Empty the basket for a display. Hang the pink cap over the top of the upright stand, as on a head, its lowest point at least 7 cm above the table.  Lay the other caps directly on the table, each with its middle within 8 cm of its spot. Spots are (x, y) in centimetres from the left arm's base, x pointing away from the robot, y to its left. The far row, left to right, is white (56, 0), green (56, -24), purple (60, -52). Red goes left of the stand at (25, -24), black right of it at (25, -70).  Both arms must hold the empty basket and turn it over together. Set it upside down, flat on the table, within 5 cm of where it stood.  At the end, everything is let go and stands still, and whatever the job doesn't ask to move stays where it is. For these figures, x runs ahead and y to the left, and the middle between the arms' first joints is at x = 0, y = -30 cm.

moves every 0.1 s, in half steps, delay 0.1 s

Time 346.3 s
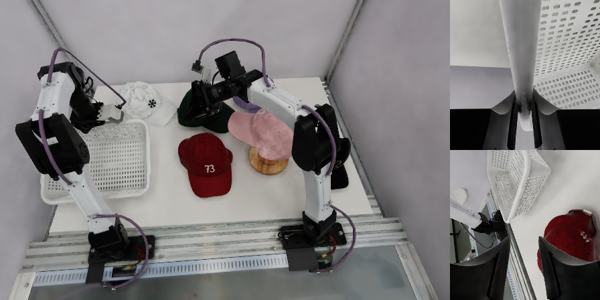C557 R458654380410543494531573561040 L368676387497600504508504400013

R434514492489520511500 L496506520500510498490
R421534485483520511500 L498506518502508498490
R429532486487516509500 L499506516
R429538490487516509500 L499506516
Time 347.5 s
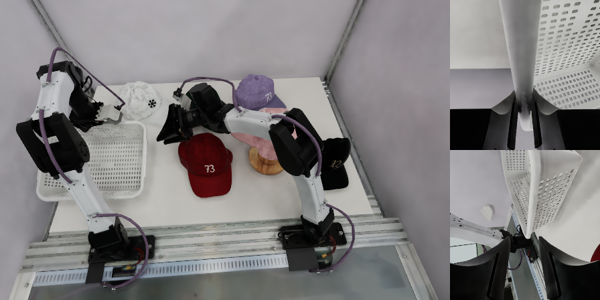C557 R437665369406533493528589536040 L368677388498600504503504400013

R468538501497514506500 L499506512
R472534504499514506500 L499506512
R474534502500512504500 L499504512
R474532502500512504500 L499504512
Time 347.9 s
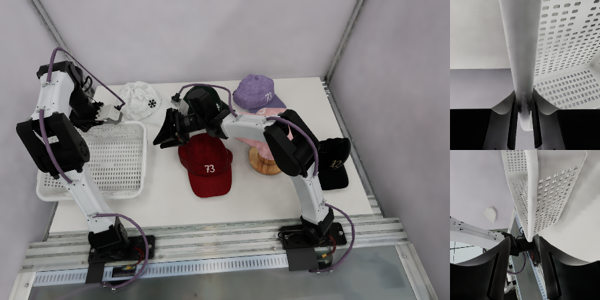C557 R435668367405531493527591531040 L368677388498600503503504400013

R474534500500512504500 L499504512
R478532502502512502500 L499504512
R484530505504512502500 L499504512
R485526509504510502500 L499504510
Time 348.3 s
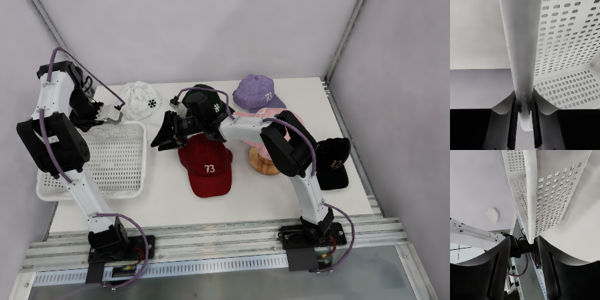C557 R433669365405530493526592528040 L368677388498600503503503400013

R487524511506510503500 L501502510
R489524511506510501500 L501502510
R489524509506510501500 L501502510
R489524509506510501500 L499502510
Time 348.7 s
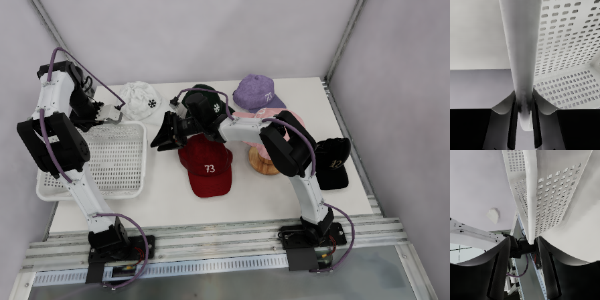C557 R432669365405529493526592528040 L368677388498600503503503400013

R489524509506510501500 L501502510
R489524509506510501500 L501502510
R489524509506510501500 L501502510
R489522509504510500500 L501502510
R491514507504508500500 L499502510
R493504507504504502500 L501502510
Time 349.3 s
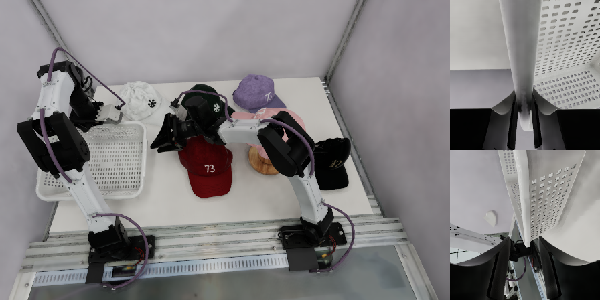C557 R432672366405530496528592528040 L368677388498600503503503400013

R497496506 L501502510
R497494506 L501502508
R498496504 L501502510
R498496504 L501502510
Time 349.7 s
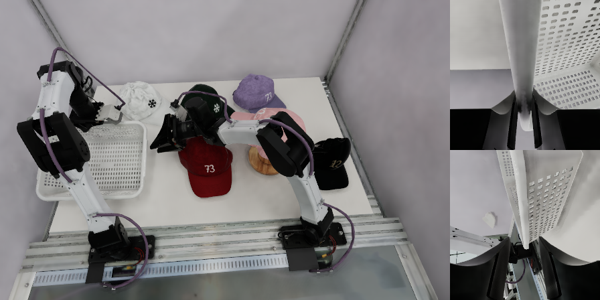C557 R431673366405530497528592529040 L368677388498600503503503400013

R498498504 L501502508
R498498504 L501500508
R498498504 L501502508
R500498504 L501502510
R498496504 L501502508
R500498504 L501502508
L501502508
R500498504 L501502508
L501502508
R480504498 L501502508
R464508493 L501502508
R455510490 L501502508
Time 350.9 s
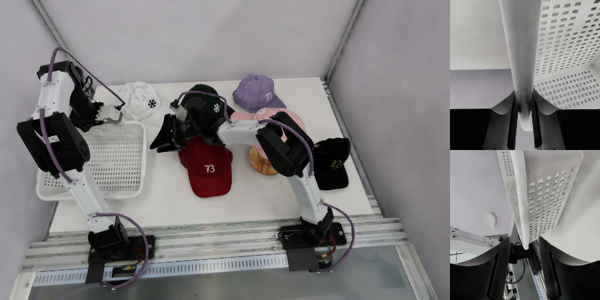C557 R431673366405530497528592529040 L368677388498600503503503400013

R456496492 L501502508
R462480501503502506500 L501500508
R467472511505504506500 L501502508
R469474513505504506500 L501502508
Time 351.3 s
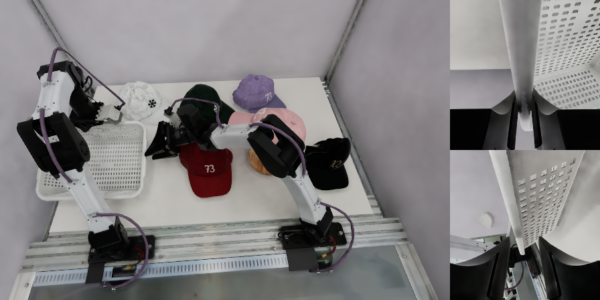C557 R425678363405531495529592528040 L368677388498600503503503400013

R469480511505504506500 L501502508
R471484506 L501502508
R471484506 L501502508
R475478508504500504500 L501502508
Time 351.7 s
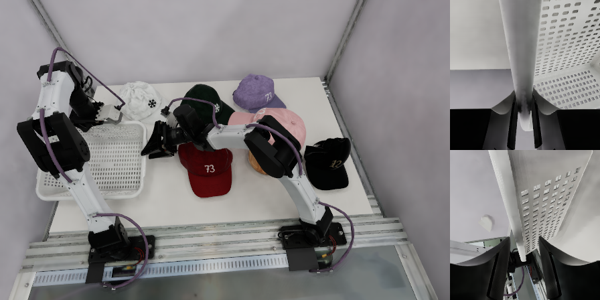C557 R422679363405531496529592528040 L368677388498600503503503400013

R479474510503500506500 L501502506
R485474509504502504500 L501502506
R490480505 L501502506
R490482505502502502460 L502502504
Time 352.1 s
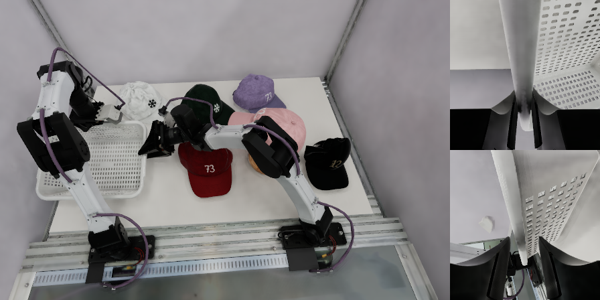C557 R420678364405530497528592528040 L367677389498600504502504400013

R490482505502500502460 L502502504
R492482505502500502473 L502502504
R494486505502500502484
R494486505502500502484
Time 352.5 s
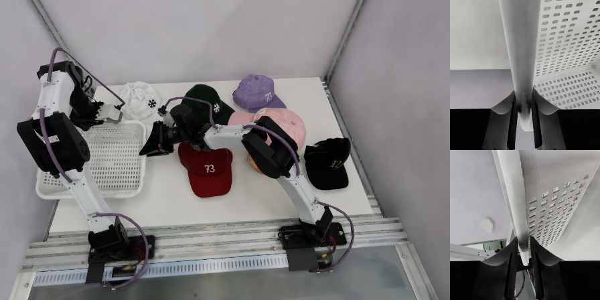C557 R420677364405530497528592529017 L367677390498600505502505400014

R496486506502500502484
R494486505
R494486505
R494486505
R496486506
R494486505
R496486506
R496486504
R496486504
R496486504
R496486504
R496486504
R496486504
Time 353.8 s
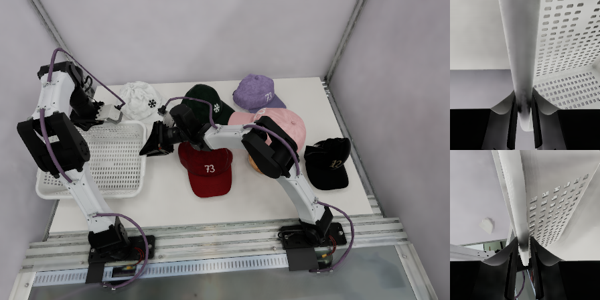C557 R420677364405531497529591528016 L367678390498600505502505400014

R496486504 L502498496
R496486504 L502498496
R496488504 L502498496
R498488502 L502498496
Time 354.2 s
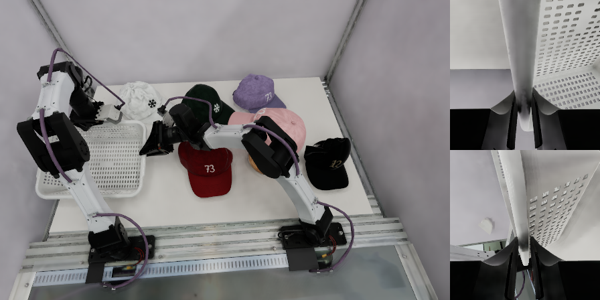C557 R419677364405531497529591528016 L367678390498600505502505400014

R498488502 L504498496
R498488502 L504498496
R498488502 L504498496
R498488502 L504498496
R498488502 L504498496
R498488502 L502498496
R498488502 L503498494
R498488502 L503498494
R498488502 L503498494
R500470504515496507490 L506466499512498499490
R503452508529494511490 L512436501526500498490
R505438510543492514490 L518408502540502499490
R507424513555492515490 L524384504552504498490
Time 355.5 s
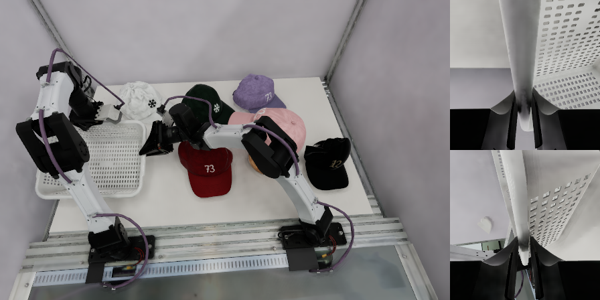C557 R419677364405530497527590534016 L367675390497599510503510401014

R511416511559494515490 L530376505558506497490
R513414507559496515490 L536380505559510495490
R514420501557498515490 L538400501557514493490
R516430497555498515490 L542416502555518491490
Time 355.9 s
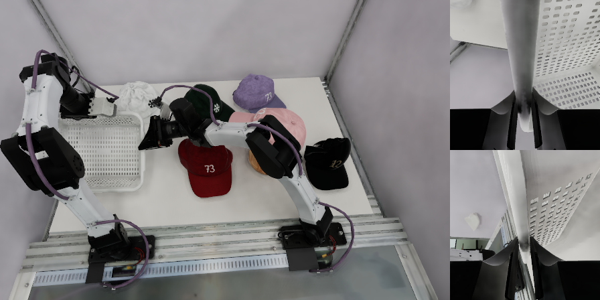C557 R420670367403526501522578558016 L367659390493593537502537407014

R517446493555500515490 L544434500553522488490
R515452489557502515490 L544442502553524490490
R511458487559502515490 L544448502555526491490
R509458487559504515490 L544448504557528493490
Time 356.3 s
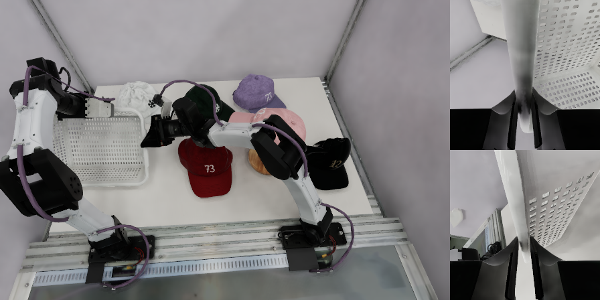C557 R422670368403524506521565573016 L370654389496583555501555417013

R507462487561502513490 L542450506559530493490
R507464489561502509490 L544452508561532493490
R507456491562502505490 L542444508563534491490
R507446491562502503490 L544434508563534491490
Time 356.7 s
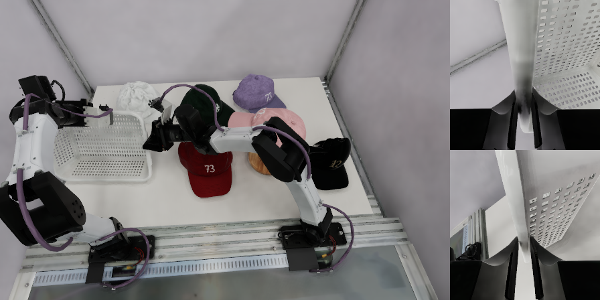C557 R423672368403521513522547586016 L371652387501568573499573432013

R509438491564502503490 L542426508563534493490
R511438493564502501490 L544424508565534493490
R511444493562502499490 L542432504563532493490
R509450493560500497490 L538440501563530493490
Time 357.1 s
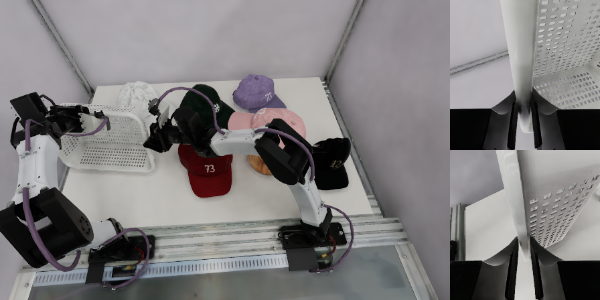C557 R423670369404521521525522594016 L372648386508547588498588453013

R508456495560498497490 L536446501563528493490
R510458497560496497490 L536448499563528493490
R512466499561494495490 L536458499563526493490
R512476499561492495490 L534470497563524491490
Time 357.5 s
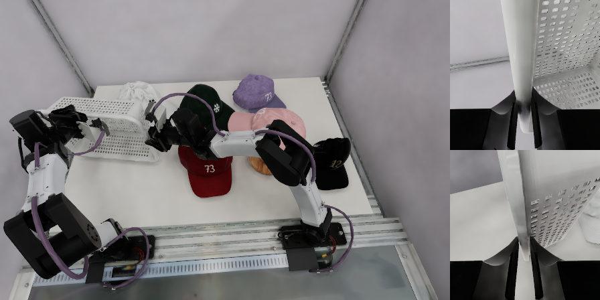C557 R424670372406520527527497596016 L373646386514523596501597477013

R516488499559490493490 L533488495555520493490
R520498502559488493490 L529504494545518494490
R519508494559486493488 L523524486528516496490
R517516489559486493489 L516540475516512497490
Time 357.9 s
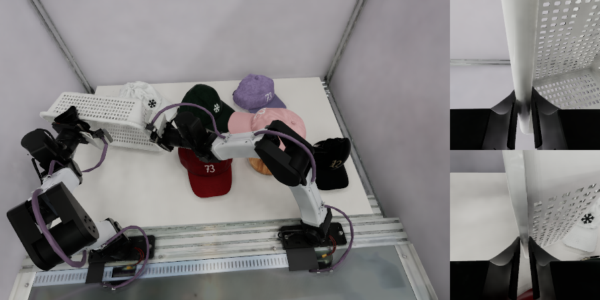C557 R426672375407519530524472593011 L375647385520497598502600502014

R513524483559486491490 L507558464506510497490
R512534481561486491490 L502576458500508496490
R508538473561488487490 L492590449494504496490
R507544466562490483490 L489600441490502495490
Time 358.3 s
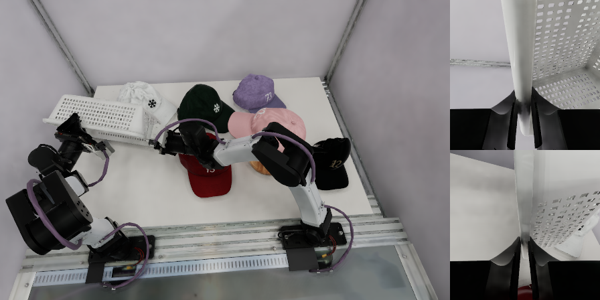C557 R428677373405516527516449585010 L376651379526487596502599513014

R505538464550494482490 L486588451488500495490
R505528470535496485490 L488570471488496495540
R506518476521496490490 L489552491489494493540
R506514480513496493490 L488542499489492493537
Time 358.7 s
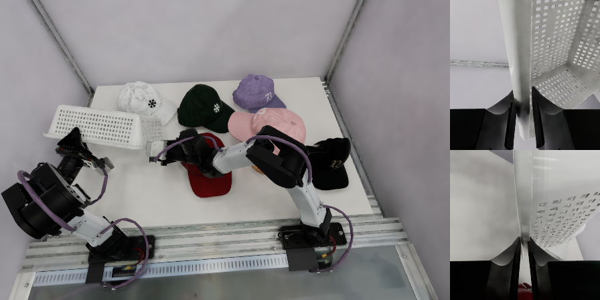C557 R428680371406517529511435575010 L376659372529489595503599511034

R509514485508498495490 L482522500494490497500
R511514491506498495490 L478518502496488498500
R511514491504500494490 L476516502496486498500
R511514491504500496490 L476516502496486498500
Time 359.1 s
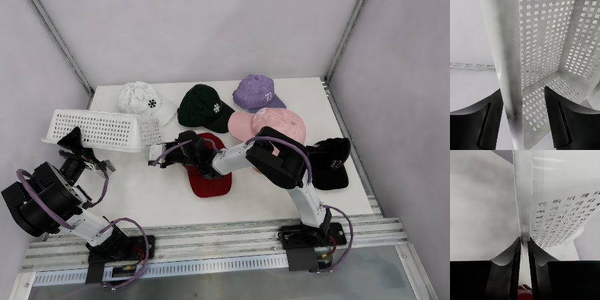C557 R427680370405517528510433573010 L377661372531490595504600509054

R511514491 L476512502496486498500
R511514491 L476512502496486498500
R511514491 L466510479496482500500
R511514491 L456510456494478499500
R511512493 L457508458494478499500
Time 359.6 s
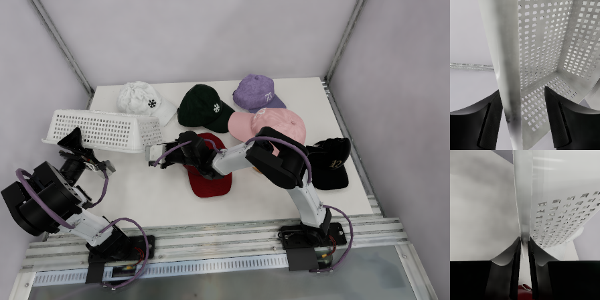C557 R428681369405516528509432572010 L376662370530491595505600508054

R506510495 L464506457494480501500
R506506497 L471512461492484499500
R504506496 L468520457490482497500
R504506496 L470520469492484495500
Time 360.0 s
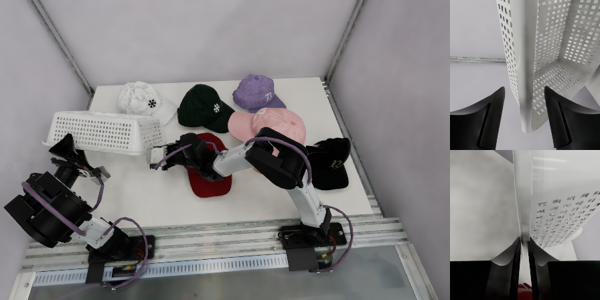C557 R428681369405516527509431571010 L373660364526492596502600507054

R504506498 L476520476492486495500
R504506498 L478522478493486493500
R504506496 L476520476493484493500
R504506496 L476516476494484496500
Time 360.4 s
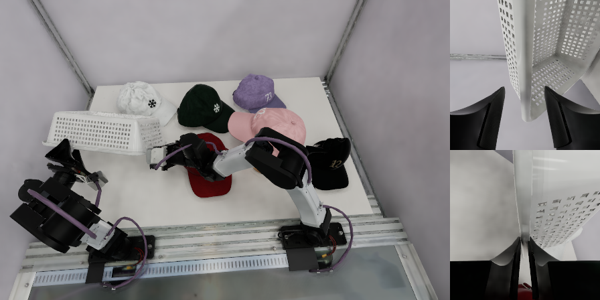C557 R428681369405516527509431571010 L372661360525494597502600505054

R504506498 L476518478494484496500
R504506496 L476520480495484494500
R504506496 L476520480495484494500
R504506498 L477518484496484496500
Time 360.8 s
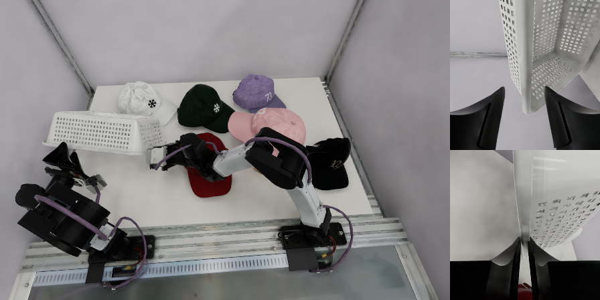C557 R428681369405516527509430571010 L372661357523495597502600504054

R504506498 L477516490496486496500
R504506498 L478516494496486496500
R504506498 L478516496498486496500
R504506498 L476514496498484496500
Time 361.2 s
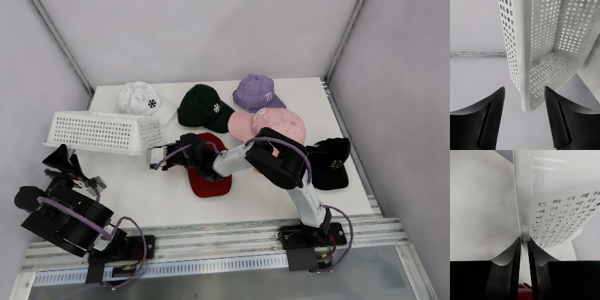C557 R428681369405516527509430571010 L372661355523496597502600504054

R504506498 L476514496498484496500
R504506498 L474512498498484496500
R504506498 L474512498498484496500
R504506498 L474512498498484496500
R504506498 L474512498498484496500
R504504498 L474512498498484496500
R504504498 L474512498498484496500
R504504498 L476512498498486496500
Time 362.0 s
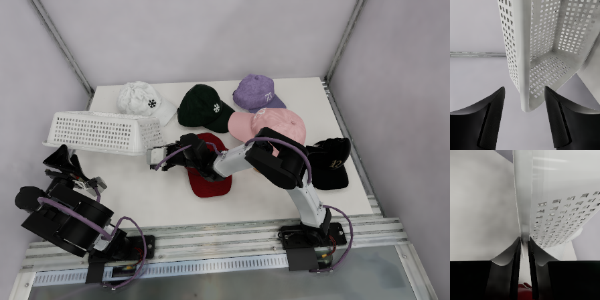C557 R428681368405516528509430571010 L372662355523496597502600504054

R504504498 L478510496498488496500
R504504500 L482506498498490498500
R504504500 L486504499498492498500
R502504500 L488504499500494498500
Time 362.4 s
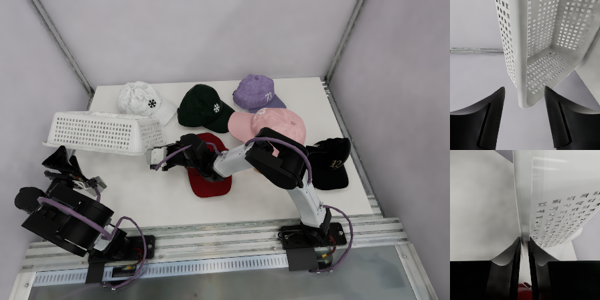C557 R428681368405516528509430571010 L371663355520497598503600503054

R502504500 L490500499500494500500
R502504500 L490498499
R502504500 L492498499
R502504500 L492496499
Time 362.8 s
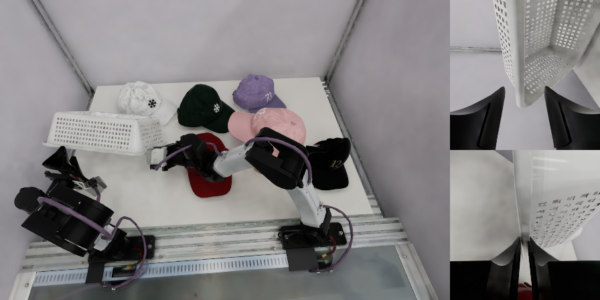C557 R428681368405516528509430571010 L371663355520497598504600502054

R502504500 L490496499
R502504500 L492496499
R502504500 L490496499
R502506500 L490496499
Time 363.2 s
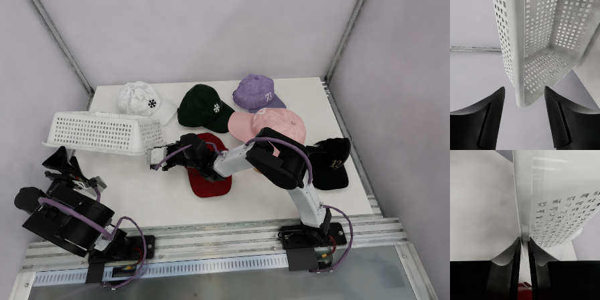C557 R428681368405516528509431571010 L371663355519497598504600502054

R502506500 L490496499
R500506500 L492496499
R500506500 L490496499
R500506500 L492496499
R500506500 L492498499
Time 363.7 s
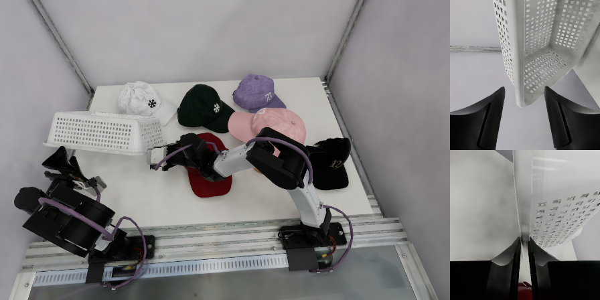C557 R428681368405517528509431571010 L370663355519497598504600502054

R500506500 L494498501
R500506500 L490498495498496502500
R500506500 L489500489
R500506500 L487500485494496501500
R500506500 L491498483494500503500
R500506500 L497496484494502501500
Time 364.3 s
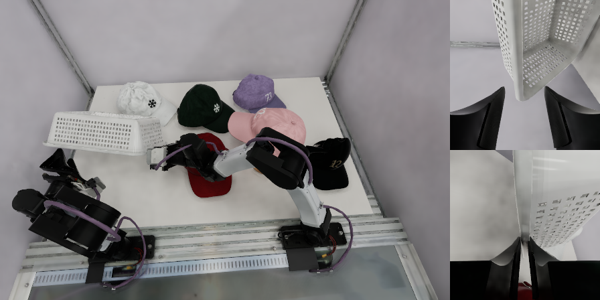C557 R428681368405517528509431571010 L369664353515499599504600501054

R500506500 L501490484494506501500
R500506500 L499464492498506500500
R500504500 L496434500500506498500
R500504500 L498432504502506498500
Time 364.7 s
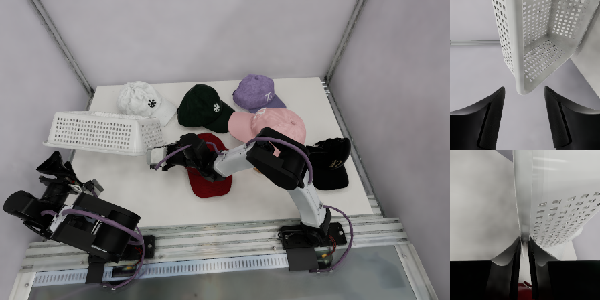C557 R429681368405517528509431572010 L368662350513501599502600499054

L498422504504506496500
L502418504505506492500
L502426502503506492500
L508408501504506496500
